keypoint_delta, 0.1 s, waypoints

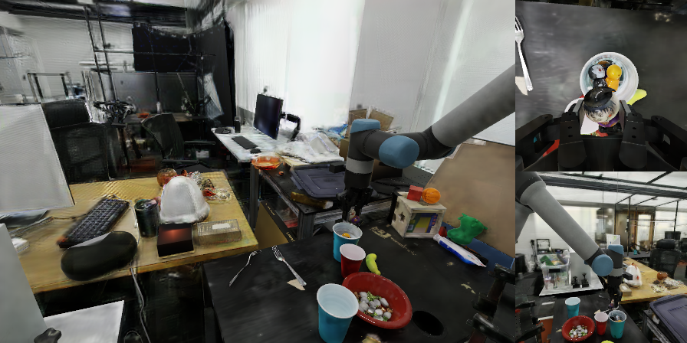R 312 423 700, 2 100 -1, 90 -1 43, 39. Camera 619, 1 37 93, 100 -2 0

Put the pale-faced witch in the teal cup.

R508506507531499519461501485
